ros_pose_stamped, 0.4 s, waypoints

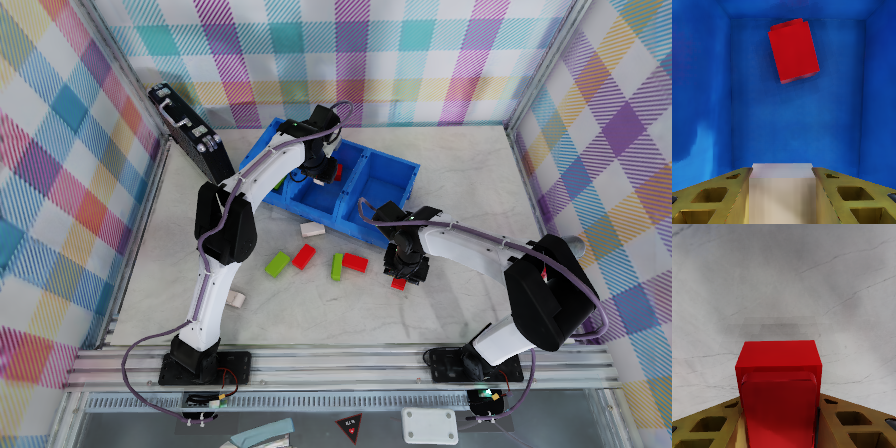R 203 -153 47, 0 -1 -100, -38 -93 1, 31. L 482 42 100, 35 -12 -93, -40 -91 -3, 30. Camera -109 -2 852, 50 1 -87, -1 -100 -1
right_pose: {position: {x: 0.2032, y: -0.1535, z: 0.0470}, orientation: {x: 0.981, y: -0.192, z: -0.001, w: 0.005}}
right_gripper: {position: 0.0309}
left_pose: {position: {x: 0.4818, y: 0.0424, z: 0.1000}, orientation: {x: 0.961, y: -0.205, z: 0.185, w: 0.023}}
left_gripper: {position: 0.0304}

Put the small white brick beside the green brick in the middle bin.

right_pose: {position: {x: 0.2017, y: -0.1534, z: 0.0437}, orientation: {x: 0.935, y: -0.355, z: 0.007, w: -0.011}}
right_gripper: {position: 0.0000}
left_pose: {position: {x: 0.5068, y: 0.0246, z: 0.0568}, orientation: {x: 0.957, y: -0.209, z: 0.199, w: 0.042}}
left_gripper: {position: 0.0000}
